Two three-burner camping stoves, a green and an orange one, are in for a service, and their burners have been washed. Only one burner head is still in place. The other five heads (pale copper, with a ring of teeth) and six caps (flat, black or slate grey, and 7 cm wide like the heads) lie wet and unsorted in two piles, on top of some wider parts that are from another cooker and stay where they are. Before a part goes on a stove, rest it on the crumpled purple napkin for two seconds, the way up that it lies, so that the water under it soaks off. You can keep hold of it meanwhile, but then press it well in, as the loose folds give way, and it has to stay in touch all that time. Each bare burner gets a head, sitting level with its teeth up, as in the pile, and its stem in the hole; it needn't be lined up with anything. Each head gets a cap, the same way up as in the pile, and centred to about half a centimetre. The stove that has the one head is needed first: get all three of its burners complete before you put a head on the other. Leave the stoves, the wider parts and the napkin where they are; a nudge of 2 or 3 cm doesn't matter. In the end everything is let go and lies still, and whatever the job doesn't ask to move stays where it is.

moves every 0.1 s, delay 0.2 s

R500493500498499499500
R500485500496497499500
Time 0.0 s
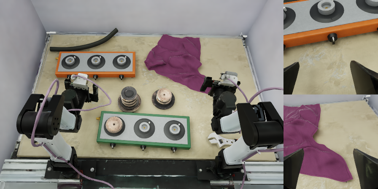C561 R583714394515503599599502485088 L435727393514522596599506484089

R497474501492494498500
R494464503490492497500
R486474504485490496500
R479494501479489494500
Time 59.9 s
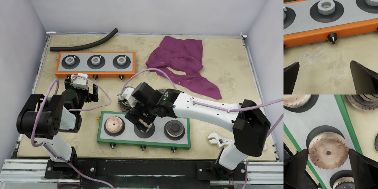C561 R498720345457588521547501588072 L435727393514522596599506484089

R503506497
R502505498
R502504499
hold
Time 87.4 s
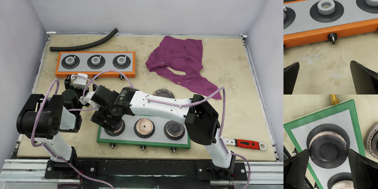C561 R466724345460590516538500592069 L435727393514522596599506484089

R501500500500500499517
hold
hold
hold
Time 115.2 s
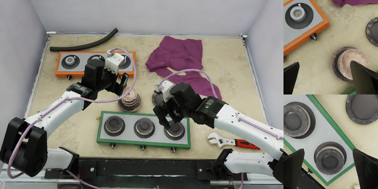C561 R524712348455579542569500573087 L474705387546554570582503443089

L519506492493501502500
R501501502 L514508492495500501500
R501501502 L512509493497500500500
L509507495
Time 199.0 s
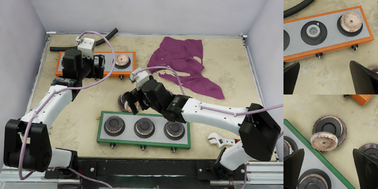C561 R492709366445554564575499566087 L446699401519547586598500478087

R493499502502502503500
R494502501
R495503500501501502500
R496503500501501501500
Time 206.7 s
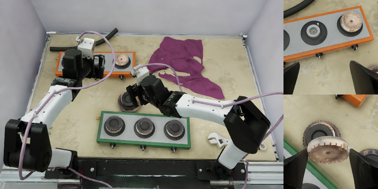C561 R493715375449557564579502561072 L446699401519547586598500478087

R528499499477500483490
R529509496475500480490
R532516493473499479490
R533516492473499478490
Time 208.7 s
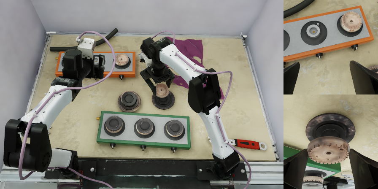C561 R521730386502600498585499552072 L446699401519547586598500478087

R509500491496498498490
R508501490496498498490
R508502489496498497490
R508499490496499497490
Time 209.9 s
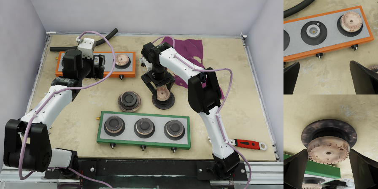C561 R523736386503600496585499553072 L446699401519547586598500478087

R503491496
R502492498
R500493501
R498494502
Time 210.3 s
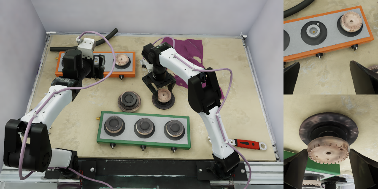C561 R524735383506600493584499554072 L446699401519547586598500478087

R498496502
R498500502
R498501502
R499502502
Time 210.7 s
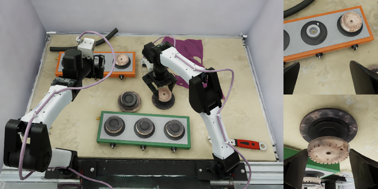C561 R524733383505600494584499554072 L446699401519547586598500478087

R499501502
R499501502
R499501502
R499501502
R499501502
R499501501
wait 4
R500506500
R500510500
R500511500
R501514500
R502516499
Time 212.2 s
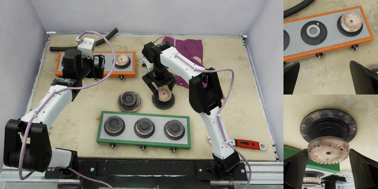C561 R524733384505600494584499554072 L446699401519547586598500478087

R503518497
R503519497
R503520497
R503518497
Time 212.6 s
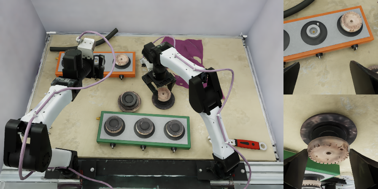C561 R524735384504600496584499554072 L446699401519547586598500478087

R503517496
R504515496497500499490
R503513496497500499490
R503513496497500499490
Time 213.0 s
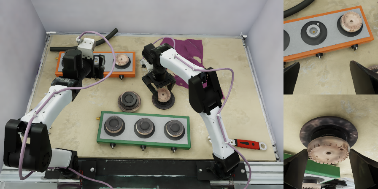C561 R524736384504600496584499554072 L446699401519547586598500478087

R504513496497500499490
R504512496497500499490
R503509497
R501506499
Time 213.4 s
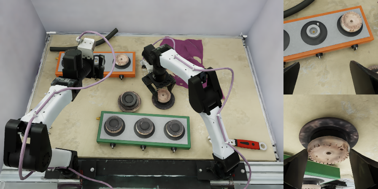C561 R524737384504600495584499554072 L446699401519547586598500478087

R501505499
R500503499
hold
hold
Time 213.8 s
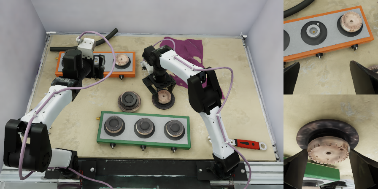C561 R525739384505600494584499554072 L446699401519547586598500478087

hold
hold
R500499500500500500516
R500499500500500500516
R500499500500500500514
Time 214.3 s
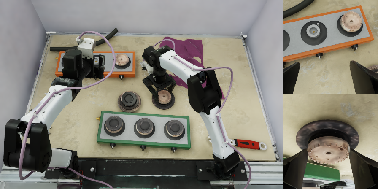C561 R525740384505600494584499554072 L446699401519547586598500478087

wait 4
R498490502502500501500 L508500499499501500500
R497481504504500503500 L516500498499503500500
R496469506508500505500 L528502496498505500500
R494456508511500507500 L538505494498507501500
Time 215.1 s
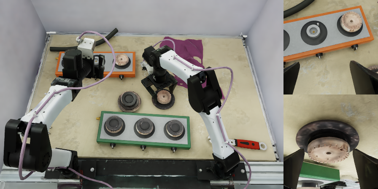C561 R525740384505600494584499554086 L446699401520547586598500478087

R494444509514500509500 L543506494497507501500
R494435509515500510500 L544508495496507501500
R497438507514500509500 L542509497496507501500
R501446506512501508500 L542507498496507501500
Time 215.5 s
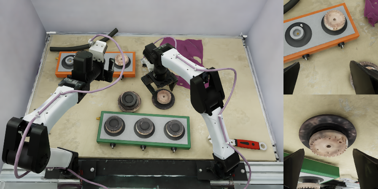C561 R524733385501600499584499554086 L458700398527548583595501468087

R513458504511503506500 L542506497496508501500
R525464503510506505500 L544505497496509501500
R535468501510508504500 L544506497496510502500
R539469503512510504500 L544507496496510502500
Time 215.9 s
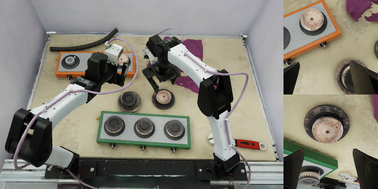C561 R525722386496600508585499552086 L472703396535551578591502458087

R538471505514511504500 L544508496495510502500
R537473505515512504500 L545508495495511502500
R537474506516513504500 L545508495495511503500
R538475507517514504500 L546508494496512503500
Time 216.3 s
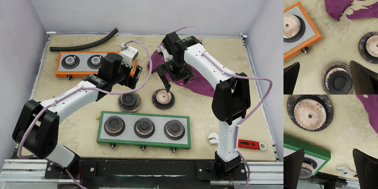C561 R538716384495599512590499544086 L486705394544554572585502447087

R539478508517516503500 L546509493496512503500
R540479508518517503500 L546509493495512503500
R540482508518518503500 L546510493495512503500
R540483508518518503500 L547510492496512503500
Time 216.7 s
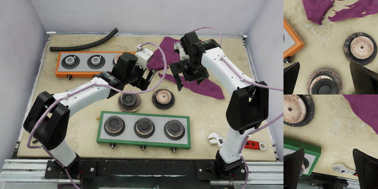C561 R551712382495598522595497532086 L500707392550558565579501438087

R541484509518518503500 L547511491496512503500
R541485510518517503500 L547511490496512503500
R541487509517517503500 L548510494498511501500
R540487509517516502500 L548509497500510499500
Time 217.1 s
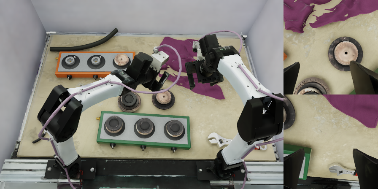C561 R564710381498595531599497516086 L515709390556560557571501430087

R527487510515512502500 L535508499501507498500
R527487510515511502500 L526514502503505496500
R529487510515511502500 L520518506505502494500
R533488508514511502500 L514525504504502496500
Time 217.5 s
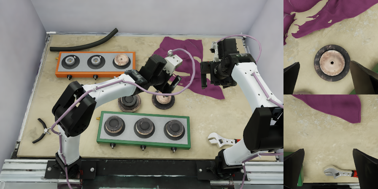C561 R576709380502592539600497502086 L526712388560561551565500424087

R531488508514510502500 L507536498500502499500
R523487509513507501500 L501537494498501502500
R516488509512504501500 L500530494498501502500
R511488509510502500500 L501524494498501502500
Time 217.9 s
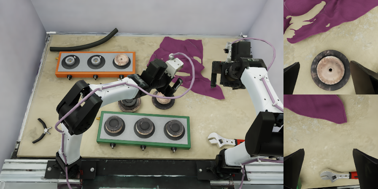C561 R587709380507590544599498489086 L529718389562558553565500424087

R508489509510501500500 L501521494
R506489508509500500500 L500521494498501502500
R505489508509500500500 L498522494497501503500
R506489508509500499500 L498521494497501503500
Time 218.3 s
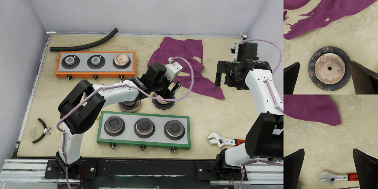C561 R591709380507588546599499485086 L528722387561560552565500424087

R505489508509500499500 L498521494497501503500
R505489507508500499500 L497522493497501503500
R504489507508500499500 L498521494497501503500
R503489508508500499500 L499518495498501503500
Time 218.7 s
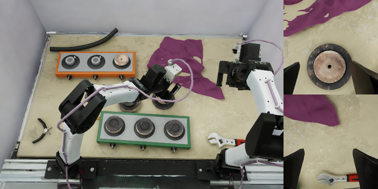C561 R592709380507588547599500485086 L527725387561561551565500424087

R502489508508500499500 L500515496
R501489508508500499500 L500513496
R501489508508500499500 L500513496
R501489508508500499500 L500513496
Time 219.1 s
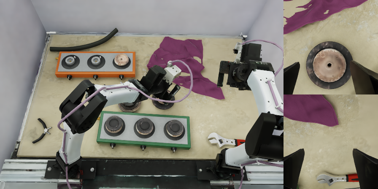C561 R593709380507588547599500484086 L527726386560562550565500424087

R501490507507500499500 L500512496
R501493505505500499500 L500508497
R501498503 L500503500
hold
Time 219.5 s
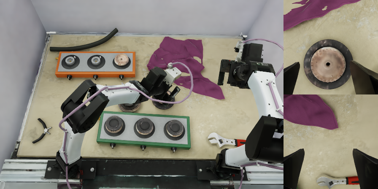C561 R593706381508585552599500484086 L527729385559564549564499423087

R500502500 L500498501
hold
hold
hold
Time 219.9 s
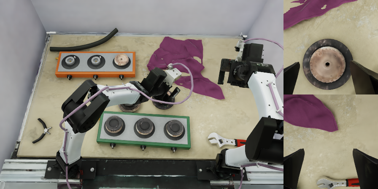C561 R593706382508584554599500484086 L527730385559564549564500423087

L500503500
L500507500
L500510499
L500512499
L501512499
L501511499
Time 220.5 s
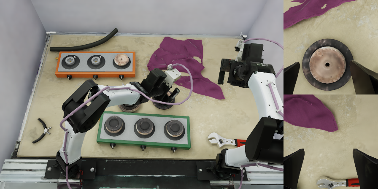C561 R593706382508584554599500484086 L527731385560564549564500423087

L502509499
L502509499
L502506499
L502504499
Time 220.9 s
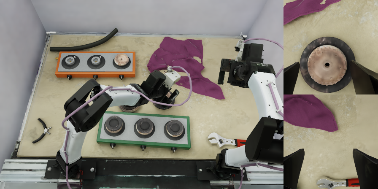C561 R593706382508584554599500484086 L527734385559564549564500423087

L502502499
L502501499
L501501499
L501502499
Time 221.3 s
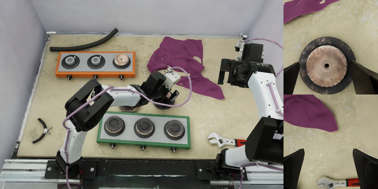C561 R593706382508584553599500484086 L527735385560564549564500423087

L501502499
hold
hold
hold
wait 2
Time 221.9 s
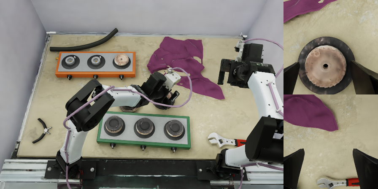C561 R593706382508584553599500484086 L527736384560564549563500423087

L500499500500499499469
L500499500500500500469
L500499500500500500477
L500499500499500500484
L500499500499500500484
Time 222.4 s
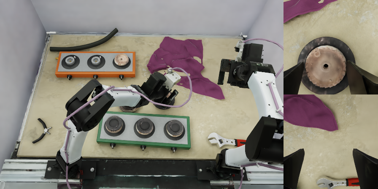C561 R593706382508584553599500484086 L527736384560564549563500423072

L500499500500500500484
L499492500
L500485500
L500472504
L500459507
L500454520500498499490
L500449533502496497490
L499451544503494496490
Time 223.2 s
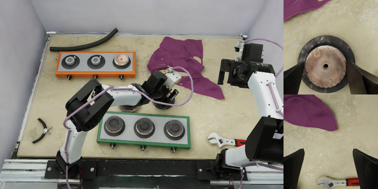C561 R593706382508584553599500484086 L527735384558567547563500423072

L496460548502493497490
L495473547501493499490
L496487544499494501490
L495497541497494502490
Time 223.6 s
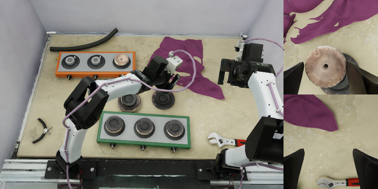C561 R593706382508584553599500484086 L528721397558562553568500427072

L494497543497493502490
L494494545498493501490
L494492546499493500490
L494493546499493500490
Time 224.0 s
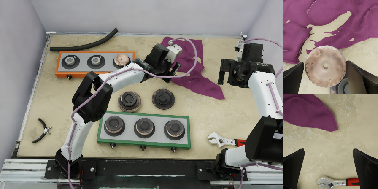C561 R593706382508584553599500484086 L529720410553563556572500431072

L493495545499493500490
L493502541499493501490
L492509536498494501490
L495515526500496499490
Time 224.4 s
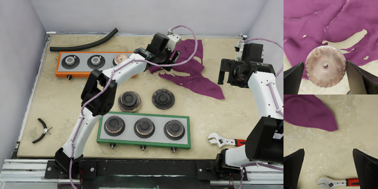C561 R593706382508584553599500484086 L529720425550563560576500435072

L498518520503497497490
L498518512503498497490
L501515511505498496490
L501508510504498496490
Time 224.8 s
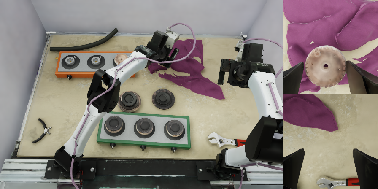C561 R593706382508584553599500484086 L528726432548564560578500438072

L499508508503498497490
L498507507501498498490
L497507505
L497506505
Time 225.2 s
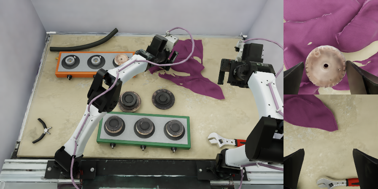C561 R593706382508584553599500484086 L529731432549562561578500438072

L496507504500498499490
L496507503499498500490
L495510502
L494512501
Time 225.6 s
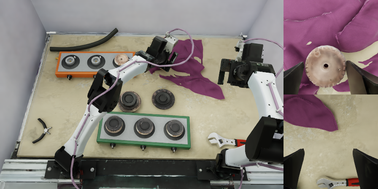C561 R593706382508584553599500484086 L529733432549562561578500438072

L493514501498498501490
L494514500497499501490
L493513499497499501490
L493513499497499501490
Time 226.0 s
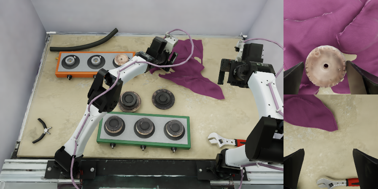C561 R593706382508584553599500484086 L529733433549562562579500438072

L493513500497499501490
L493513500497498502490
L493512499497498502490
L493512499497498502490
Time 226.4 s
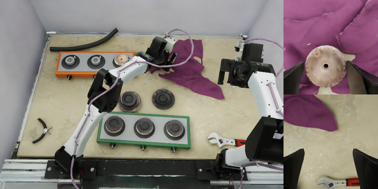C561 R593706382508584553599500484086 L529733433549561562579500438073

L494512499497499501490
L494511499497499501490
L494511498497499502490
L495510498497500502490
L495510497497500502490
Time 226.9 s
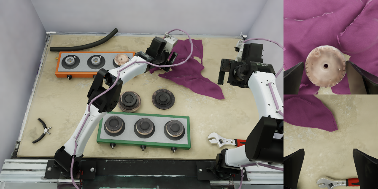C561 R593706382508584553599500484086 L528734433549561562579499439073

L496509497497500502490
L496509497498500502490
L496508497498500502490
L496508497498500502490
